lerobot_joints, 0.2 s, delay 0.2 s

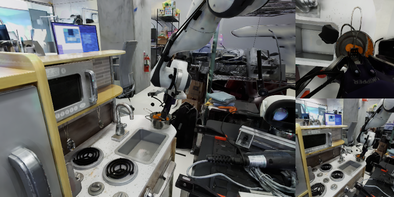R joints -20 63 -13 -89 46 155 105, 592 -359 41, 23 4 -97, 14 -99 -1, 28. Camera 290 438 476, 42 -84 -34, -89 -45 0
{"j1.pos": -19.7, "j2.pos": 63.4, "j3.pos": -12.9, "j4.pos": -88.6, "j5.pos": 46.4, "j6.pos": 155.1, "j7.pos": 105.4, "grip.pos": 34}

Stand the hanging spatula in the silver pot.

{"j1.pos": -19.8, "j2.pos": 63.5, "j3.pos": -12.7, "j4.pos": -88.6, "j5.pos": 47.3, "j6.pos": 155.6, "j7.pos": 104.3, "grip.pos": 0}
